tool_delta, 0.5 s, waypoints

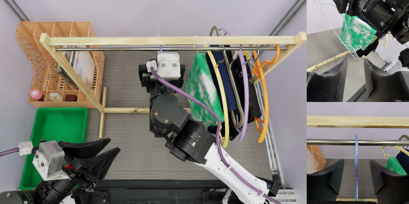R 19 455 295, 0 -4 100, 100 -1 0, 53. L -104 465 72, 68 -1 73, 70 -31 -65, 30. Camera 970, 0 93 37, 100 0 0

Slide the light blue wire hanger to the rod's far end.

R519509449500500500501 L558500567526519516499
